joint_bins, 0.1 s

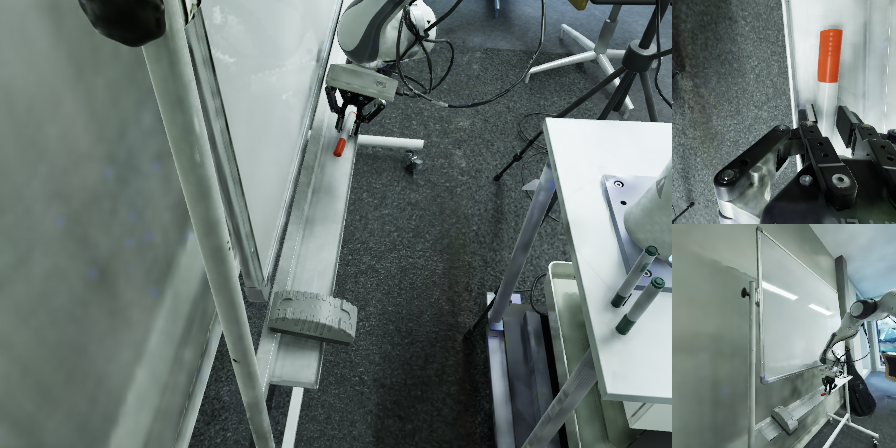R joints -27 44 0 -108 32 155 42, 575 -280 27, 20 15 -97, 97 -16 18, 27. Camera 513 692 846, 6 -65 -76, -100 -9 0

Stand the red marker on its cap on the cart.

128 128 128 128 128 128 128 79
